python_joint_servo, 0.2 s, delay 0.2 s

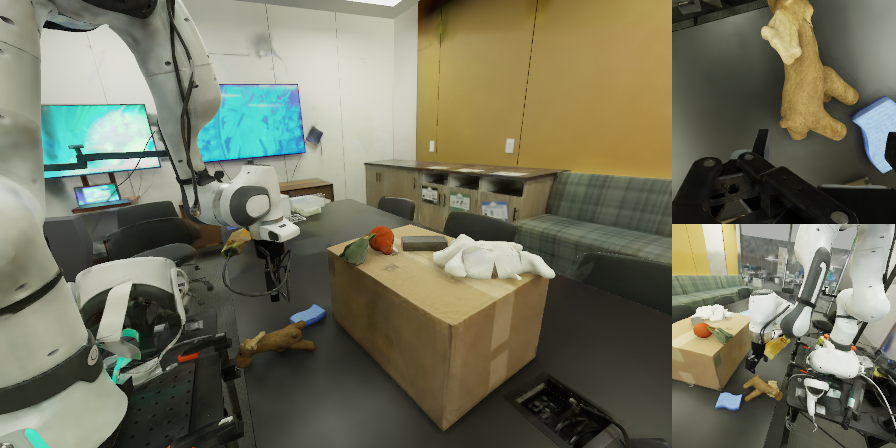R joints 20 14 12 -150 -11 164 54, 352 244 201, -1 2 -100, 22 98 1, 86. Camera 281 -444 596, 34 89 -30, 92 -37 -7
arm.servo_j([0.354, 0.252, 0.203, -2.615, -0.196, 2.863, 0.951])
arm.gripper.move(0.086)

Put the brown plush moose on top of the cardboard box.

arm.servo_j([0.427, 0.320, 0.130, -2.603, -0.272, 2.922, 1.035])
